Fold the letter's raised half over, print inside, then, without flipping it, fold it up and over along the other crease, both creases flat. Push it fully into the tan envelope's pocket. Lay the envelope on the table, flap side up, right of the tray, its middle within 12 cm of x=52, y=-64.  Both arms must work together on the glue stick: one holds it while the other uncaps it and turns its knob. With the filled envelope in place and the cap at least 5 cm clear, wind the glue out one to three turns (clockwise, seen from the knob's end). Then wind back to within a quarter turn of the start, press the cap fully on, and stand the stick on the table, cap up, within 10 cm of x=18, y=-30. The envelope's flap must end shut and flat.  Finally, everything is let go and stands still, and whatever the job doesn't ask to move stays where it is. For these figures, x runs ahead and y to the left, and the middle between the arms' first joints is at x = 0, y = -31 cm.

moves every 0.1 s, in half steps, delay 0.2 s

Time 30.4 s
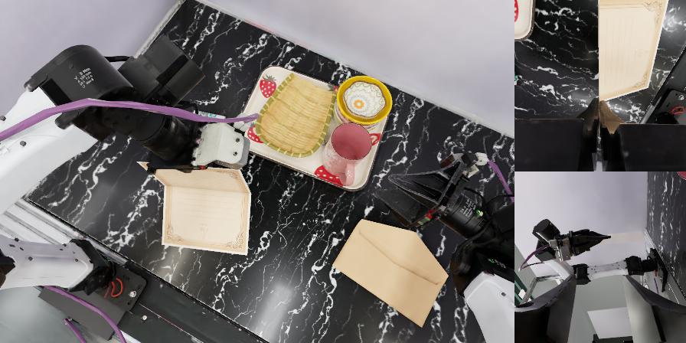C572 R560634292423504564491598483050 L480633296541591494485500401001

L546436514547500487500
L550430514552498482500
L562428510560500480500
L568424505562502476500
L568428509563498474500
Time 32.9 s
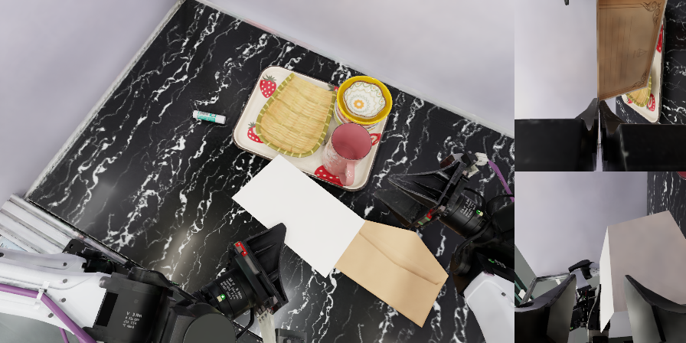C572 R560634292423504564491598483050 L519627269581528551482595475001

L516492505515490485500
L513488507511488487500
L508486511509488486500
L505486513505486488500
L505490513506486490500
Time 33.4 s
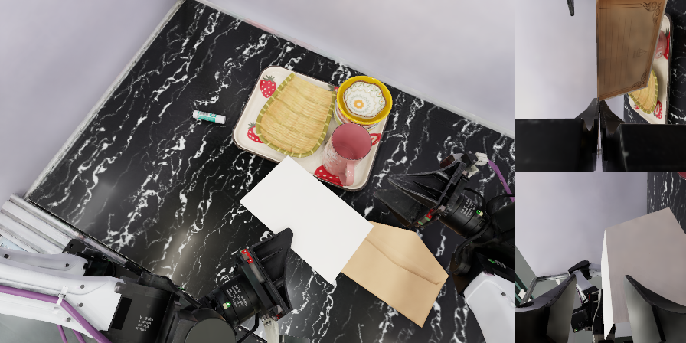C572 R560634292423504564491598483050 L521628268583522551485597481001

L502492512505486493500
L504492512503488494500
L500488509501492493500
L500486504501494493500
L499488503499498494500
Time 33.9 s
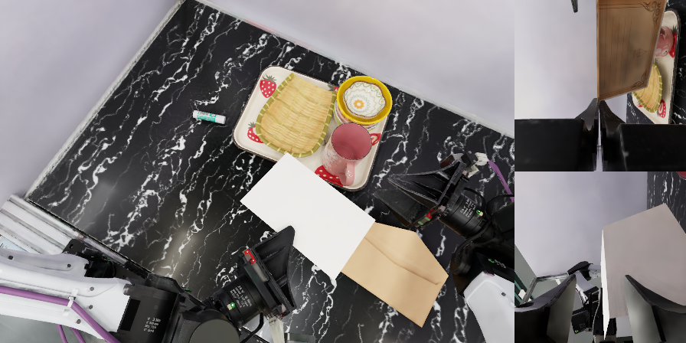C572 R560634292423504564491598483050 L521628269581519555489598483001

L501494502
hold
hold
hold
hold
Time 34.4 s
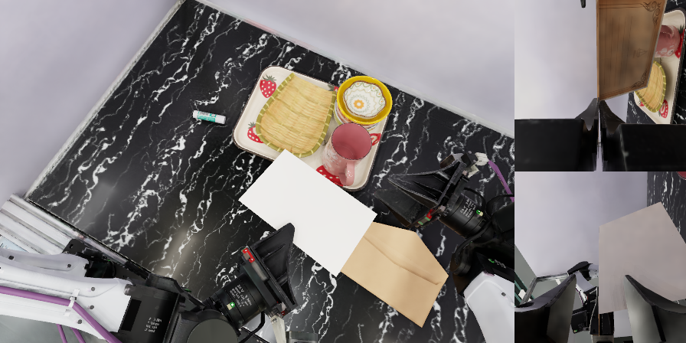C572 R560634292423504564491598483050 L521626270581517556491598483001

R487496489
R474492480500498500500
R464488469
R453482457500496500500 L503502496
R448476453
R452474455
R457480457
R462488457
R462490457
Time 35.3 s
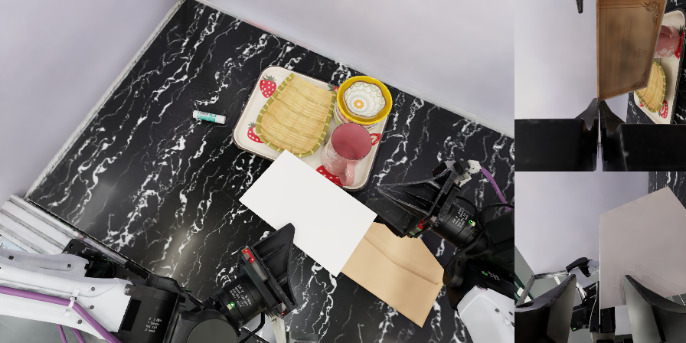C572 R554632285423504563492598484050 L521626270581517556491598483001

R462488457
R462486459
R467486463
R471488466
R475492475
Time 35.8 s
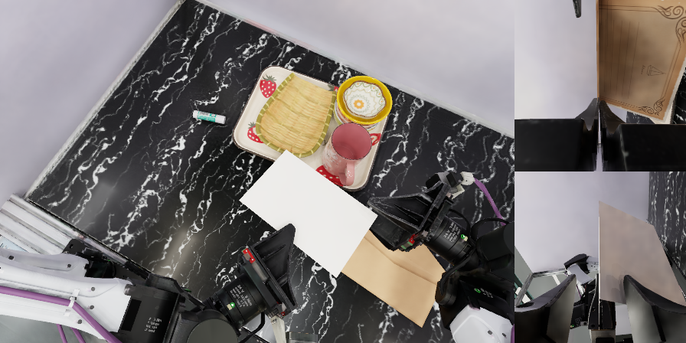C572 R550631281423505563492598484050 L521626270581517556491598483001

R475494475
R475494475
R473494471
R473492469
R477492474
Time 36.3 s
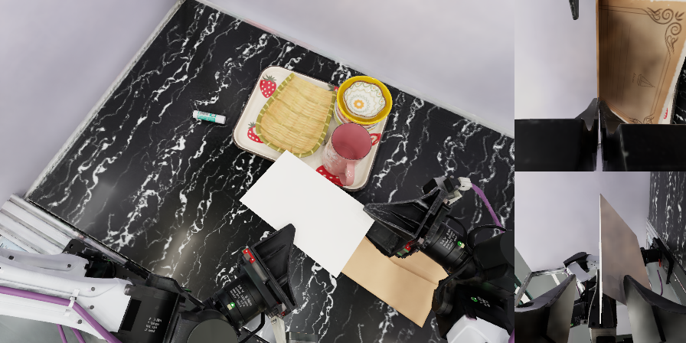C572 R548630278423505563492598484050 L521626269581517556491598483001

R482494478
R484496483
R485500485
R485500485
R488498486
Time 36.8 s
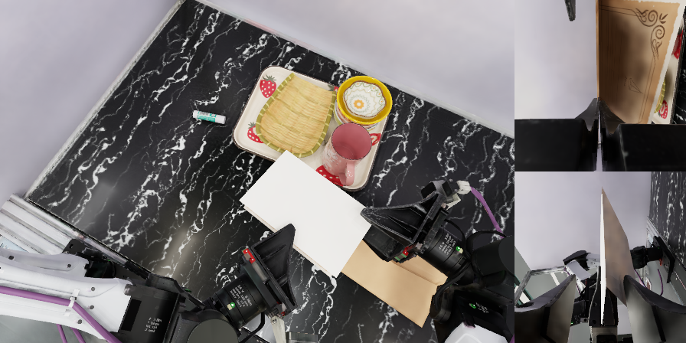C572 R546630276423504563492598484050 L521627269581518556491598483001

R494496492
R496496497
hold
hold
hold
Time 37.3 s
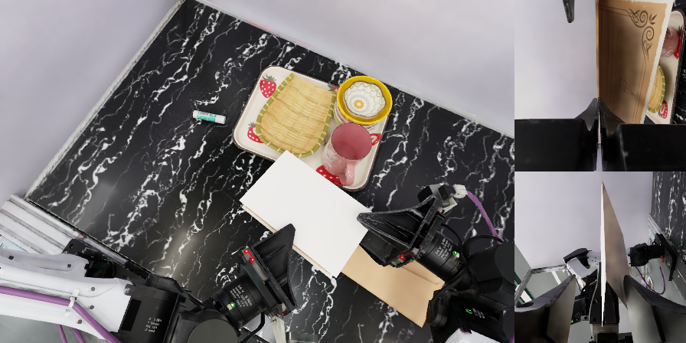C572 R545629275422504563492598484050 L521627269581518556491598483001

R502502499500500500460
R502502499500500500460
R500502500500500500461
R501500502500500500487
R501498502500500500495
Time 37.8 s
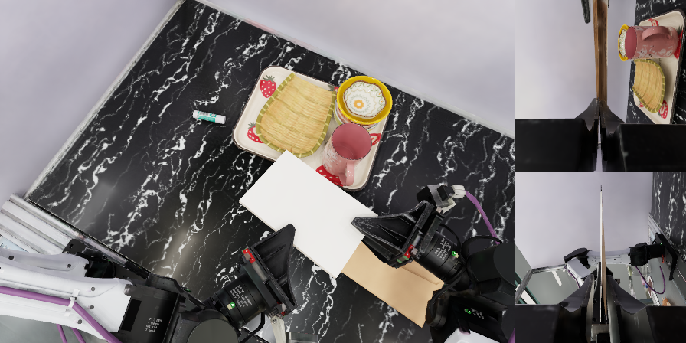C572 R545629275422504563492598483004 L521626270581517556491598483001

hold
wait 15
L498502501501500502514
L498502501501500502507
L498502501501500502505
L497506499
